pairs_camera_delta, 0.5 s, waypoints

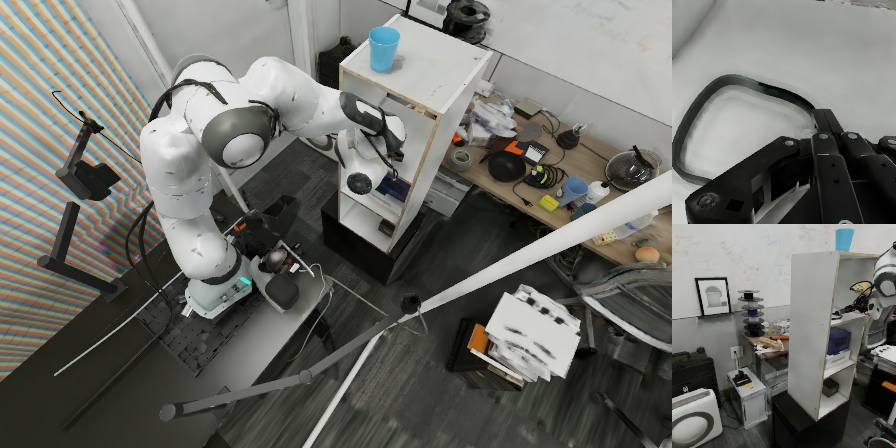R 187 -272 1072, 37 -50 78, 91 37 -19, 3. Camera 849, 0 -46 -89

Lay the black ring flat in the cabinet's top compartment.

position x=-1 y=+0 z=+3 rotation rx=-0.1 ry=-0.2 rz=-0.2 grip=-1
